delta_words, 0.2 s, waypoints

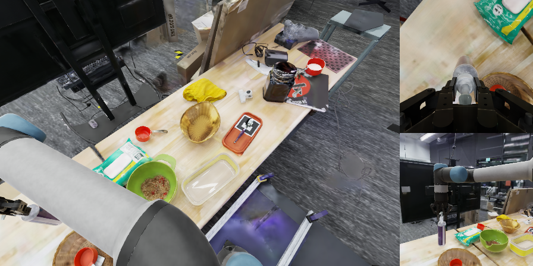R -503 544 78, 0 100 -1, 100 0 2, 25. Camera 771, 0 86 52, 100 0 0

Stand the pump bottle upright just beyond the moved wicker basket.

R down 42 tipaway 0 close 25
